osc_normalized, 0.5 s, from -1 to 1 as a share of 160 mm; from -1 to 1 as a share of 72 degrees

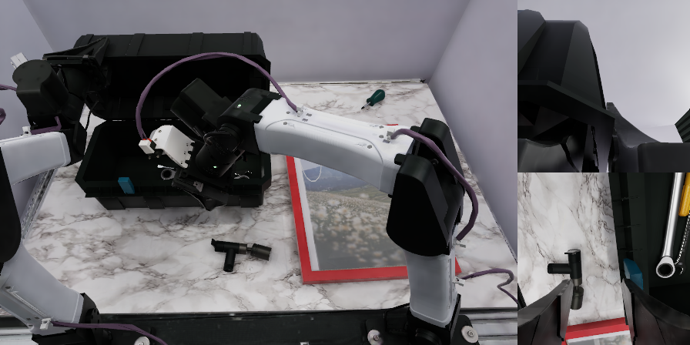R 249 91 158, 8 51 -86, 99 -15 1, 50. L 506 305 318, 99 -2 16, -16 0 99, 17. Camera -115 0 707, 60 -1 -80, -3 -100 -1

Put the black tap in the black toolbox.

[-0.177, -0.284, -0.325, 0.029, -0.029, 0.001, -0.17, 0.000, 0.000, 0.000, 0.000, 0.000, 0.000, 0.74]
